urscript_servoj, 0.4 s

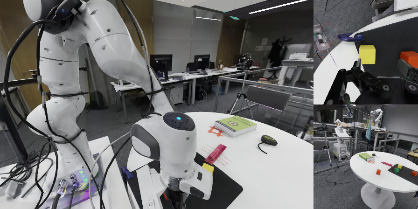R joints -20 13 -32 -143 17 153 -55, 271 -382 99, 0 0 -100, 20 98 0, 86. Camera 113 -578 575, 43 82 -37, 88 -48 -3
servoj([-0.3544, 0.2266, -0.5578, -2.4991, 0.2896, 2.6707, -0.9649])
rq_move(2)

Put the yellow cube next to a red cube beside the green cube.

servoj([-0.4186, 0.3236, -0.5185, -2.4025, 0.3575, 2.6544, -1.0502])
